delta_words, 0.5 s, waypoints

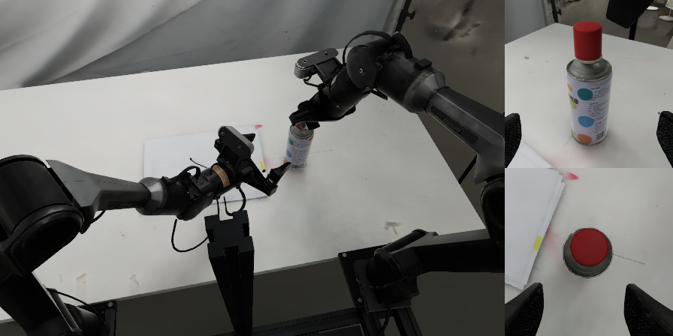R 134 504 449, -18 92 34, 89 1 46, 57. L 34 565 405, 69 31 66, 69 1 -72, 99. Camera 717, 0 84 54, 100 0 0

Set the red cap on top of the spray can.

R right 5 up 3 near 6 tipaway 0 open 1 L open 1
